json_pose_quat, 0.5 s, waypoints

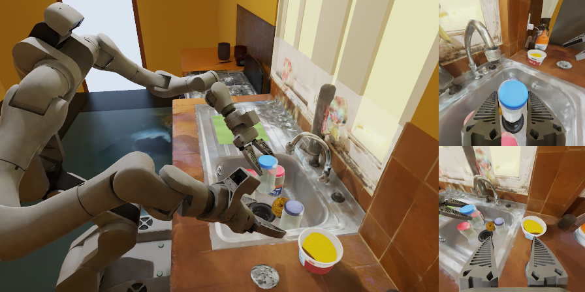R 526 -391 299, 70 29 -66, 38 -93 0, 110. L 615 -113 244, 48 -63 -61, -80 -60 0, 81. Camera 335 -846 858, 11 82 -56, 99 -14 0
{"right": {"position": [0.526, -0.391, 0.299], "rotation": [0.081, -0.894, -0.174, -0.406], "gripper": 0.110}, "left": {"position": [0.615, -0.113, 0.244], "rotation": [0.198, 0.804, -0.399, 0.395], "gripper": 0.081}}

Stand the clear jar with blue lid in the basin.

{"right": {"position": [0.525, -0.391, 0.298], "rotation": [0.082, -0.892, -0.176, -0.409], "gripper": 0.111}, "left": {"position": [0.569, -0.211, 0.159], "rotation": [0.229, 0.768, -0.470, 0.370], "gripper": 0.041}}
